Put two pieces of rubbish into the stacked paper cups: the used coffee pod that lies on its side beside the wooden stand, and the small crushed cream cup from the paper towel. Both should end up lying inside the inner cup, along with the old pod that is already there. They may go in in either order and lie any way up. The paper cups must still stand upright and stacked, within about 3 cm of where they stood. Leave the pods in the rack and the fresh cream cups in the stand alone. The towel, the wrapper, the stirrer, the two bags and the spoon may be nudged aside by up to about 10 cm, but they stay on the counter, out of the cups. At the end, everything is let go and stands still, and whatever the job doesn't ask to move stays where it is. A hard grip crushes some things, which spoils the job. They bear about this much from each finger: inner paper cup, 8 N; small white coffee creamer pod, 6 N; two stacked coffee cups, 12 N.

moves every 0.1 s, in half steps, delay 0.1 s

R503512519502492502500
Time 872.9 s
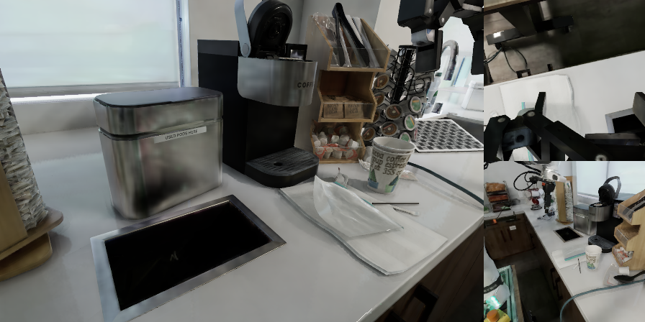C524 R557509323508597475406499467088e639433260

R506526537504484503500
R511542562505474505487
R514554581507468505487
R515556583507468505490
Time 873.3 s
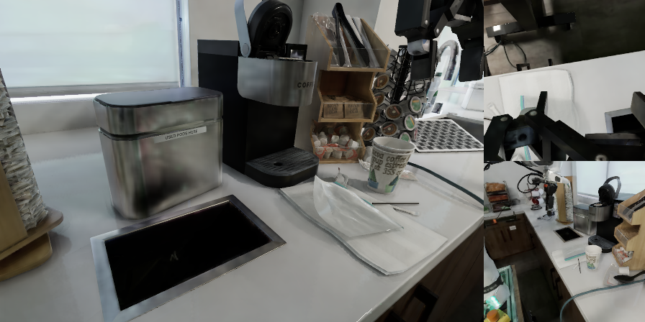C524 R557512327508597477409498460081e638433261

R515556587507466507491
R515556587509464507492
R515552585509464507494
R515554585509462505492
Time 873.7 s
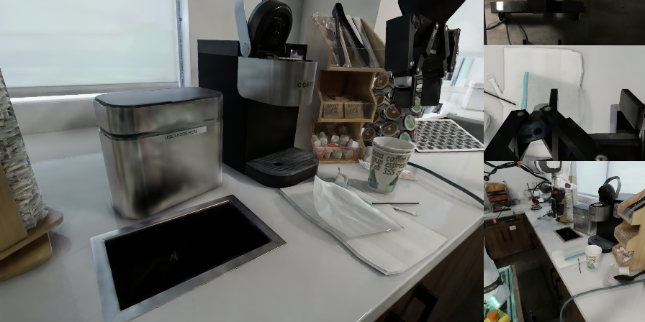C524 R559520339508598481416496446066e635434266

R515554587509462505492
R513554585511462506494
R513556587509464507494
R513556587509464507494
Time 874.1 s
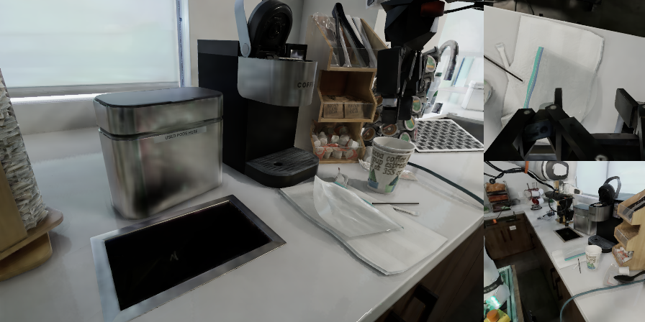C524 R561528351507599486427496432057e632434272

R513558589509464505495
R510542568508474503500
R504544567508474503494
R501544573508474503494
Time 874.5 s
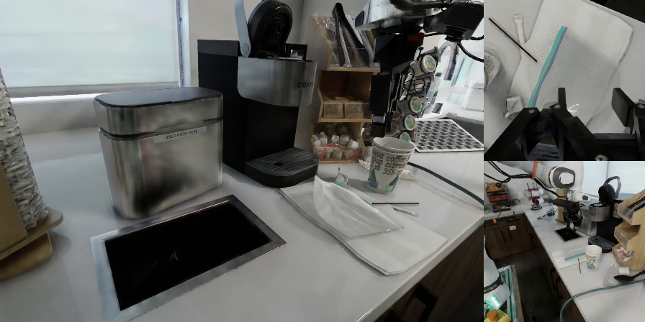C524 R563537361506599490438495422052e629435277

R499550583509470505495
R501538569508476503500
R499542575508478503500
R496544578508476503500
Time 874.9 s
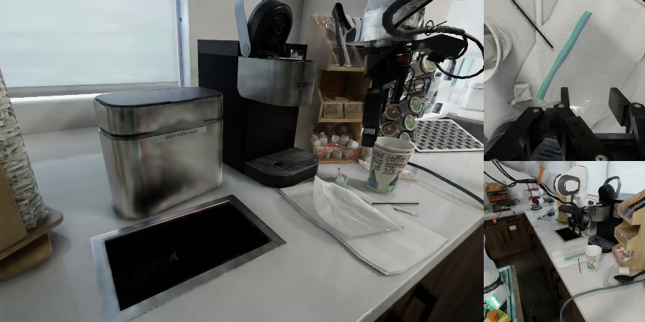C524 R563544370504600493448496415046e626437283

R492550588508474503500
R495540572506480501500
R493544574506480501500
R491540571506480501500
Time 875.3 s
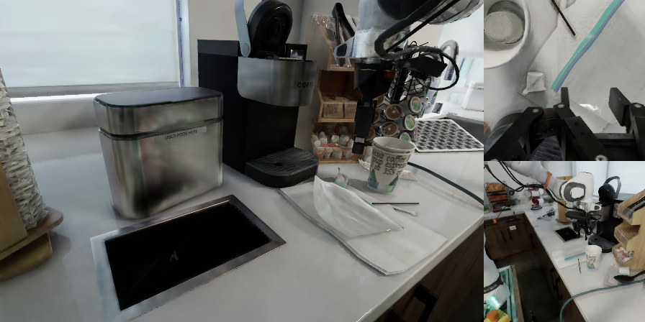C524 R562551378502600495456497410046e623439289

R491538569506480501500
R494534566506484501500
R495528558506486501500
R494522552506488501500
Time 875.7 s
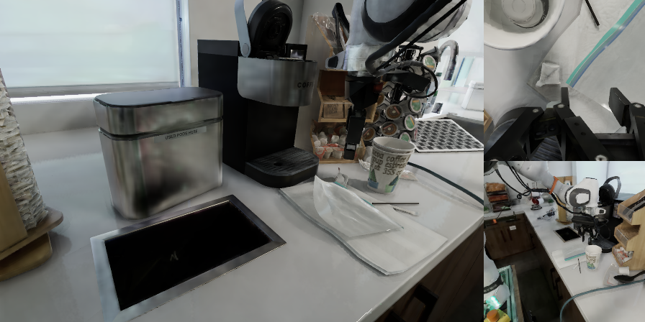C524 R562557385501600497463498407046e619442295

R495516544504488501500
R496512540504490501500
R496512538504490501500
R496512536504492501500
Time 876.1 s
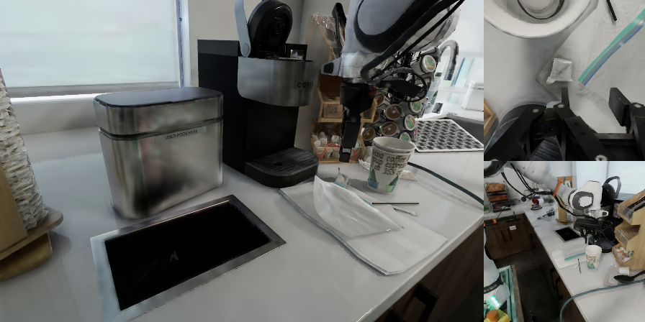C524 R561560389501600498467498406046e618444298

R495512534504492501500
R495510534504492501500
R496506528504494501500
R496502524504494501500
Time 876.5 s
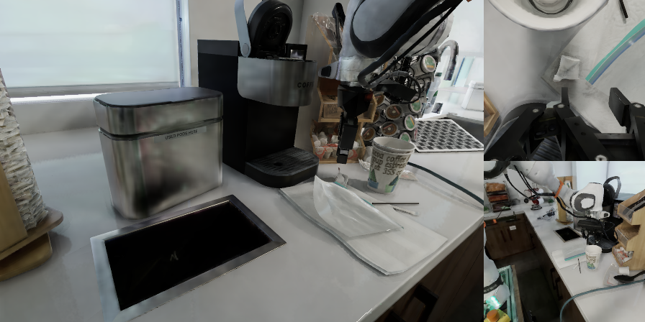C524 R561562392501600498469498405046e617445300

R499500520
R499498518
R499498518
R499498518
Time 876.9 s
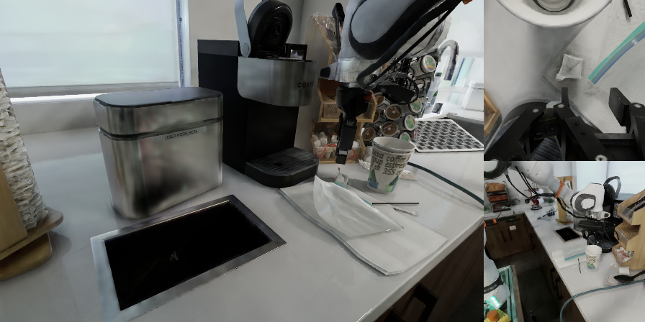C524 R561562392501600498470499405046e617446301

R500498516
R500500510
R499500506
hold
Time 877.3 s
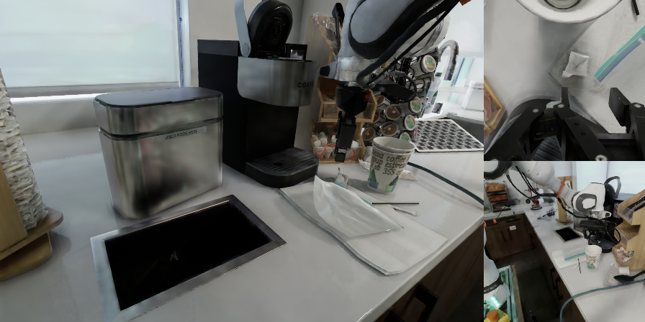C524 R561562394500600499471500404046e616446301

hold
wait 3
R506516499500508500500
R514530502500514500500
R518558503500518500500
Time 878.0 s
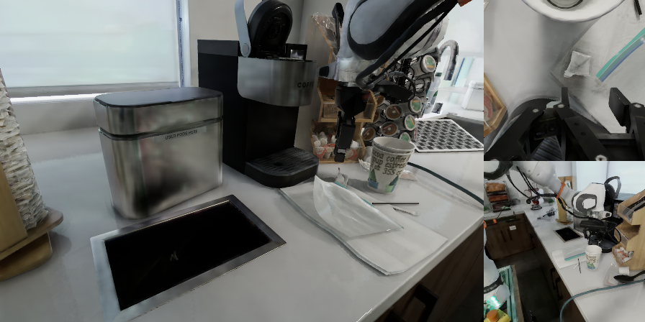C524 R561562395501600500471500404046e616447302

R520580503500520500500
R516582498500516500500
R511576496500512500500
R507556493500508502500
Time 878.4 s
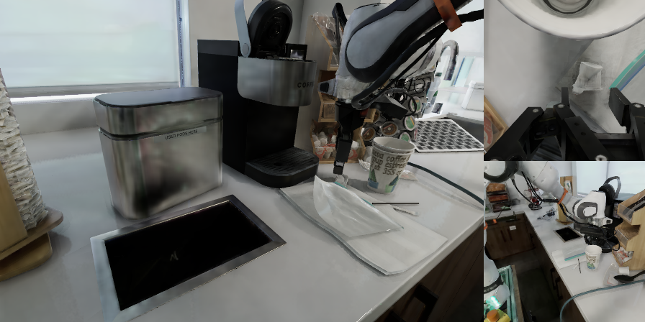C524 R563573396501600500465500406046e614449305

R505542493500506502500
R505522493500506502500
R503510492500506502500
R504502490500506502482
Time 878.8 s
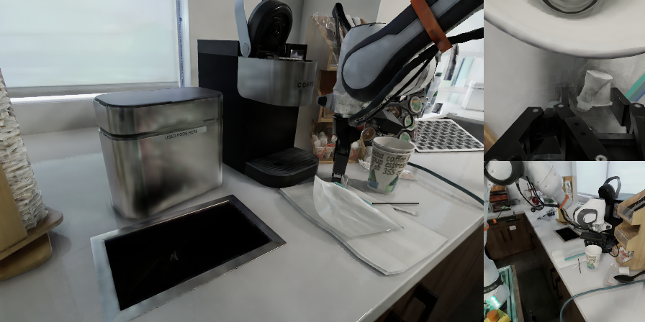C524 R563579396501600500465500406046e613452308

R504500490500506502482
R504500490500506502486
R504500490500506502495
R504500490
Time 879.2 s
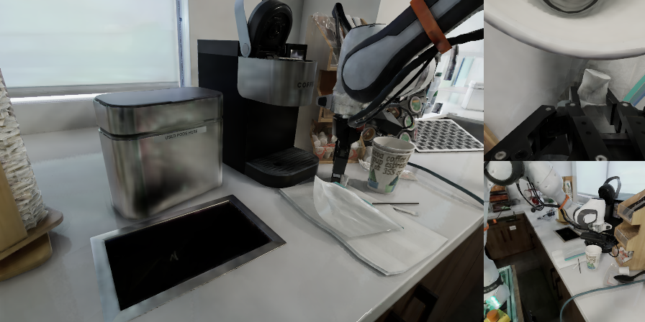C524 R563579396501600500464501407029e613452308

R504498490
R503496492
R503494494
R503492494
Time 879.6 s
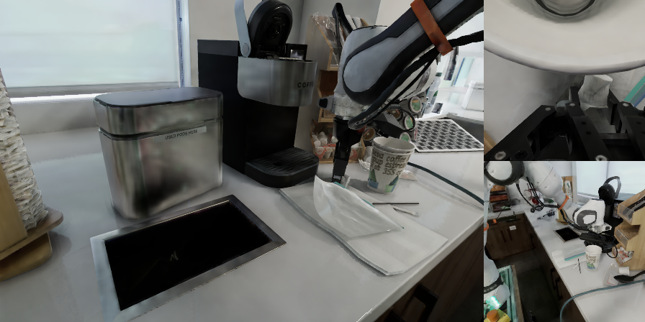C524 R563580396500600500462500407029e613452308

R501494496
R500496498
R500476500
R500454500
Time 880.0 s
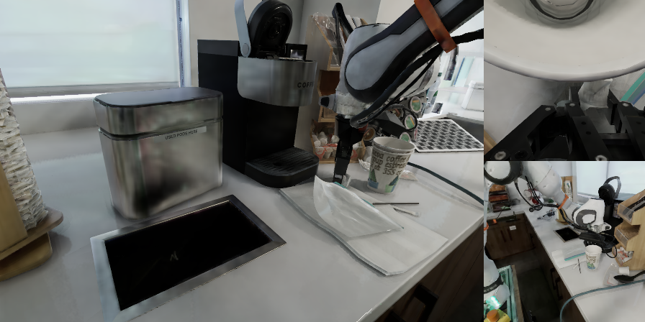C524 R563579395500600500462500408029e614451307

R500420500
R503394496
R511374494
R519364493
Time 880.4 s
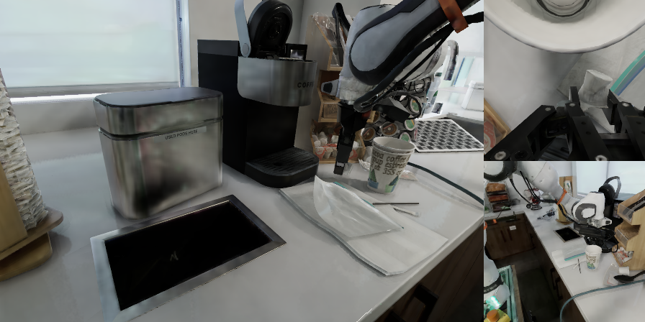C524 R563569396499600502462501408029e616447303

R535364493495500495500
R548368493495498495500
R547390495495498495500
R543410497496496497500
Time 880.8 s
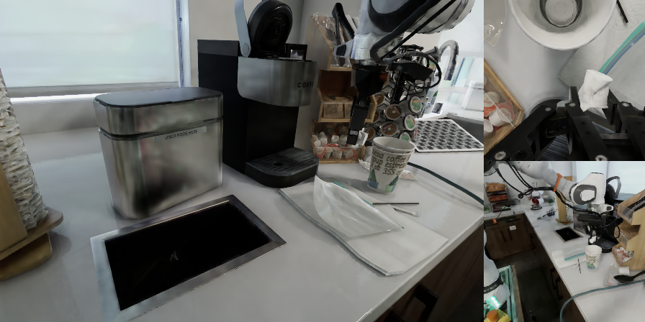C524 R567549395499600501460501408029e622442295

R529446498496496497500
R516474500497496495500
R506494501495496495500
R502504500495494495500
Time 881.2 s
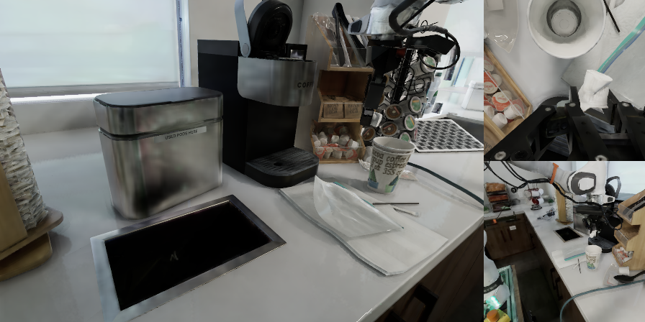C524 R571540394498600502460501408029e625439290

R502504502495494495500
R502504502497494495500
R501502506497496495500
R499502508
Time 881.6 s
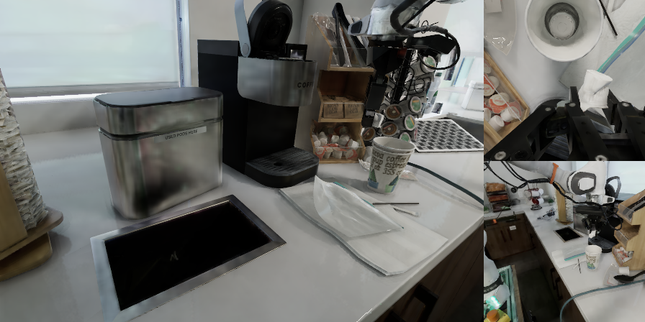C524 R572540393499600500461500408029e625439291

R498502510
R498502510
R499500506
hold
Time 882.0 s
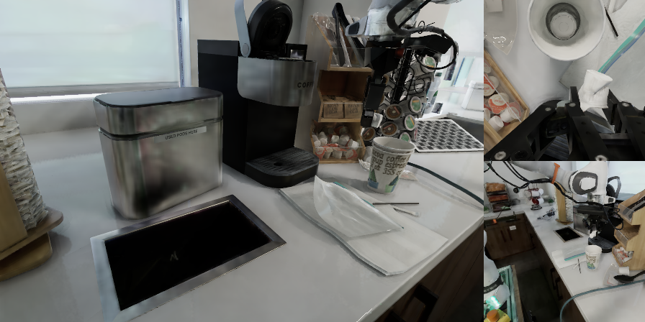C524 R572540394500600499462500407029e624440292

hold
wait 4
R525504496
R548508493
R575518487
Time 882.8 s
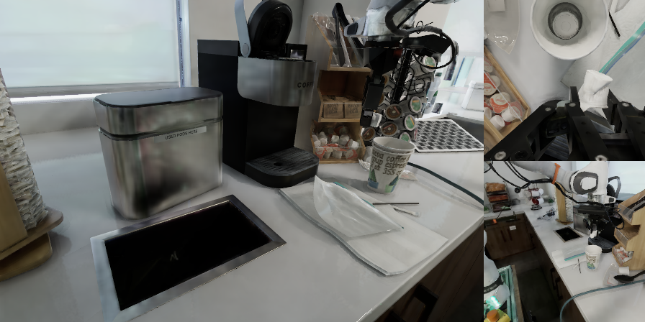C524 R572540395501600499462500407029e624440292

R594524482
R596524480
R578534482505500505500
R555540484505498505500
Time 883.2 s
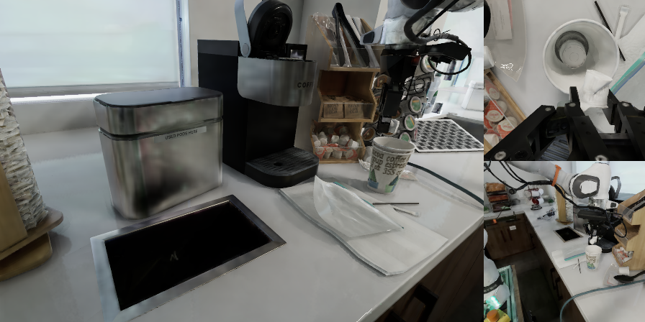C524 R584544394502600497461498408029e627439291

R535544485505498505500
R524542488505498505500
R513530492505498505500
R511524496505498505500
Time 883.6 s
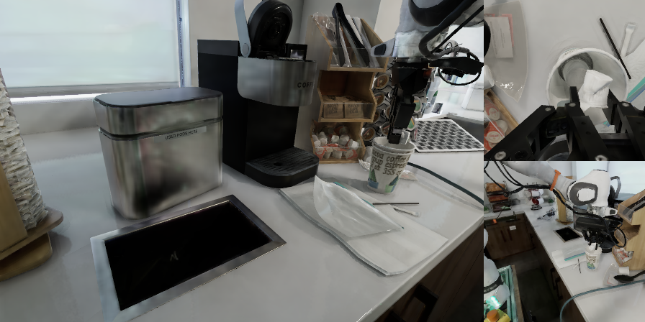C524 R590550392502600497462498408029e628439290

R508522499507500505500
R508522501507500505500
R508524501505500505500
R508526501505500505500
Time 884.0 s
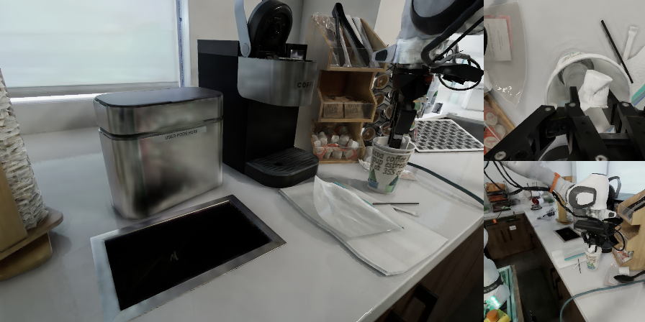C524 R590552392502600498462499408029e628439290

R506526503505500505500
R506524503505500505500
R506520503
R503514505
